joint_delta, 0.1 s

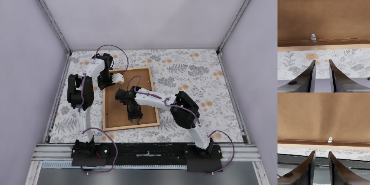R joints 60 124 99 -64 0 53, 165 60 52, -2 1 -100, 14 -99 -2, 24. L joints -10 123 98 -68 -2 72, 390 275 53, -5 3 -100, -99 -14 5, 22. Camera -158 19 959, 49 2 -87, 1 -100 -2

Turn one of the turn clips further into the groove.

R499506506491500499499 L498505514516506493499
